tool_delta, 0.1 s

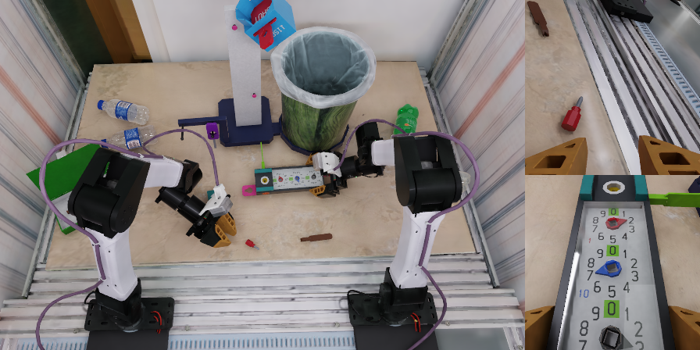R 131 936 522, -84 53 5, -9 -23 97, 68. L -87 904 337, 77 41 -48, -31 -42 -85, 29. Camera 967, 0 87 49, 100 1 0

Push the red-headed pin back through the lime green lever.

R501469502509501511459 L509477503503495542501
